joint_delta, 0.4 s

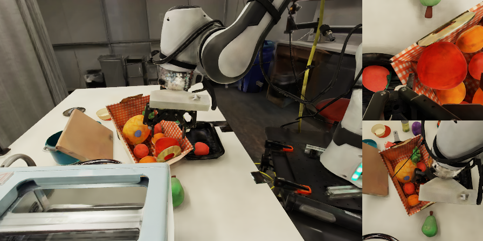R joints -5 11 16 -133 -11 153 92, 550 112 115, 16 0 -99, 93 33 15, 88. Camera 391 572 434, 22 -85 -48, -97 -24 -2

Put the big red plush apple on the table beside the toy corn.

R511539485504477534515500
